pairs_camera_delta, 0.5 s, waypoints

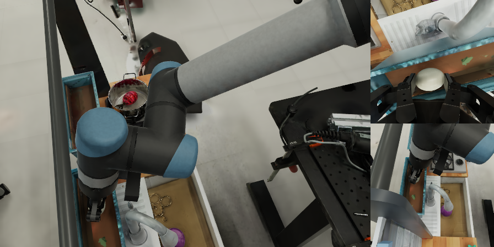R -198 177 683, -25 58 77, 1 80 -60, 45. Camera 952, 0 -55 -84

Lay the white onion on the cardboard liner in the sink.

position x=+76 y=-94 z=-92 rotation rx=-0.7 ry=-2.0 rz=+1.3 grip=-40
